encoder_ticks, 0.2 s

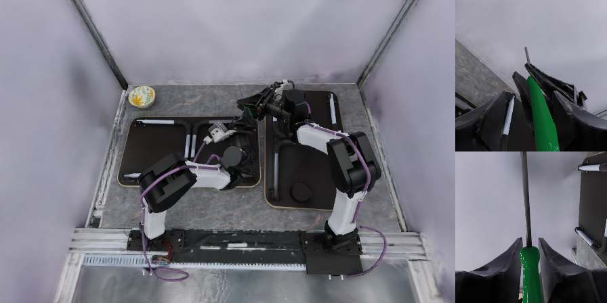R joints 20 111 68 40 -38 90, 440 4 243, 51 86 -4, -5 -1 -100, 17. L joints -57 111 57 81 -68 -27, 379 9 251, 96 24 16, 2 -62 78, 51. Camera -134 17 944, 47 4 -88, 2 -100 -3
2279,3314,2824,2498,1613,3069,17,1404,3312,2697,2971,1273,1741,51

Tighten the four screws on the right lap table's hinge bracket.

2280,3308,2820,2503,1623,3067,0,1404,3314,2698,2963,1275,1736,50
